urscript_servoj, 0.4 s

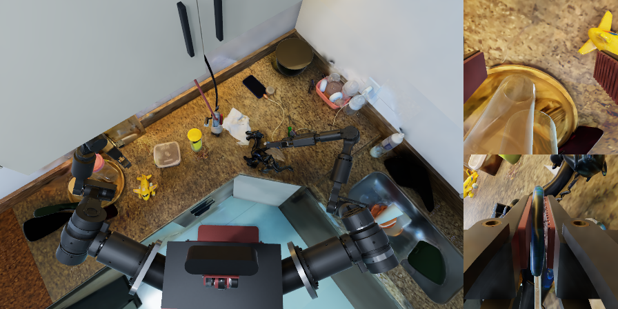R joints -80 84 133 -89 78 110 -29, 475 -197 102, 2 87 -49, 58 -41 -70, 9. L joints 51 71 -97 -114 -47 143 -5, 371 482 142, 0 2 -100, -68 -73 -2, 86. Camera -2 -18 1294, 33 0 -94, 2 -100 0
servoj([-1.3910, 1.4575, 2.3180, -1.5476, 1.3535, 1.9269, -0.5143]) # right
rq_move(228) # right
servoj([0.8909, 1.2365, -1.6858, -1.9827, -0.8231, 2.5031, -0.0858]) # left
rq_move(0) # left

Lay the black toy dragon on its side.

servoj([-1.3904, 1.4579, 2.3180, -1.5429, 1.3543, 1.9263, -0.5136]) # right
rq_move(141) # right
